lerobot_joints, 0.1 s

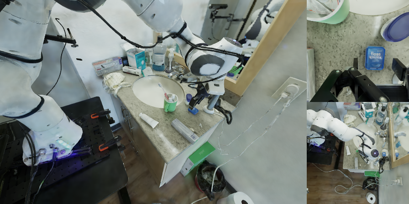R joints -14 39 -3 -94 10 128 54, 643 -168 53, -5 13 -99, 98 20 -2, 65. Camera 209 -441 518, 37 61 -70, 86 -50 1
{"j1.pos": -14.3, "j2.pos": 38.7, "j3.pos": -2.7, "j4.pos": -94.2, "j5.pos": 9.9, "j6.pos": 128.5, "j7.pos": 54.5, "grip.pos": 74}

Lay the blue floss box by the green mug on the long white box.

{"j1.pos": -15.6, "j2.pos": 43.5, "j3.pos": -1.6, "j4.pos": -91.4, "j5.pos": 10.8, "j6.pos": 130.6, "j7.pos": 53.3, "grip.pos": 74}
